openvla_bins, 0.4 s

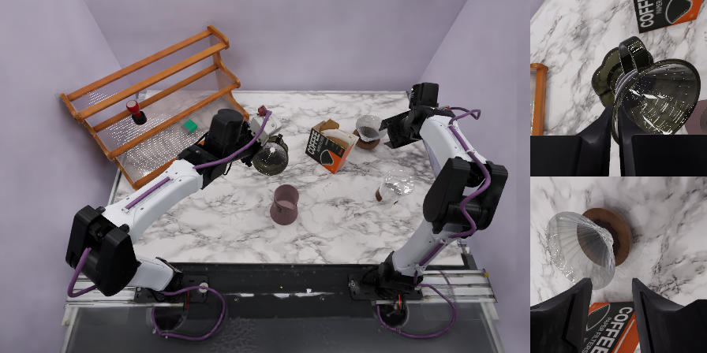R 401 -136 916, 16 -4 99, 32 95 -2, 45. L -14 -87 795, 61 -30 73, 61 77 -19, 5. Camera 852, 0 -49 -87

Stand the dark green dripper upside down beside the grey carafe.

110 125 91 130 101 108 127 136 128 115 161 133 148 1
